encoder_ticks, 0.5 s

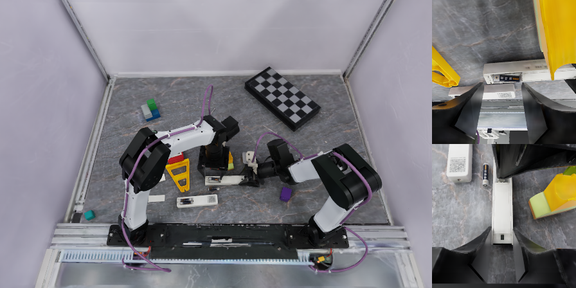R joints 27 97 26 23 -55 -41, 207 -56 24, -3 90 -43, 100 3 0, 29. L joints -46 116 84 -61 0 -40, 216 48 49, -5 3 -100, -9 -100 -2, 55. Camera -161 7 953, 49 3 -87, 1 -100 -3
2361,3149,2345,2307,1426,1576,29,1530,3364,3001,1351,2053,1589,55

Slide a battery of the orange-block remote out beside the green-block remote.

2352,3149,2357,2268,1433,1562,18,1519,3359,3012,1362,2044,1584,55
